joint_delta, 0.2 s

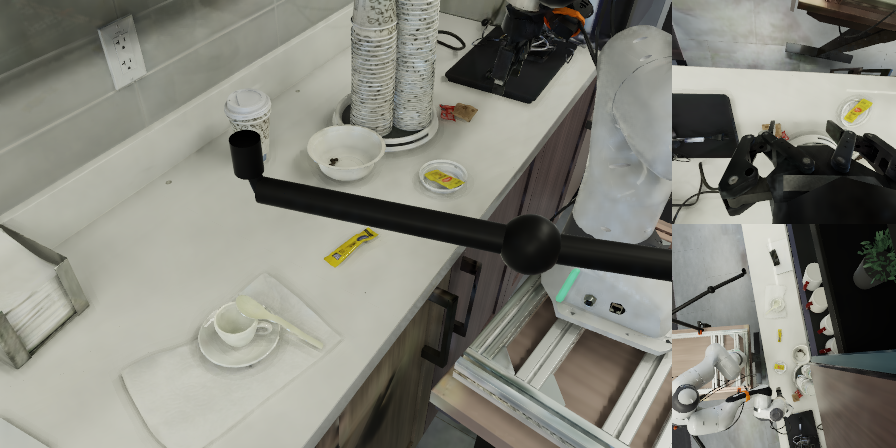R joints 38 -38 -85 -148 -50 134 -16, 325 -280 131, 6 3 -100, -16 99 2, 89. Camera -125 732 729, 49 -55 -68, -75 -66 -2

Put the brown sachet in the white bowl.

R506500490507492508489500
